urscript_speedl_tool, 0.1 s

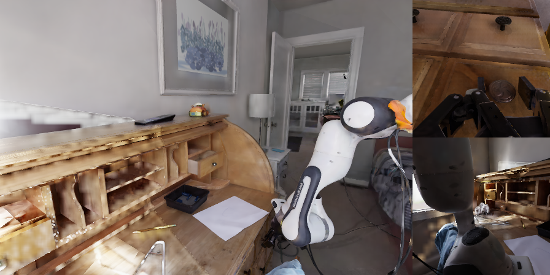R 261 646 782, -32 88 36, -52 15 -84, 45. Camera 537, 0 21 98, 100 1 0

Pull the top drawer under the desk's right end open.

speedl(in_tool([0.000, 0.000, 0.000, -0.05, -0.02, -0.01]), a=5)
rq_move(242)
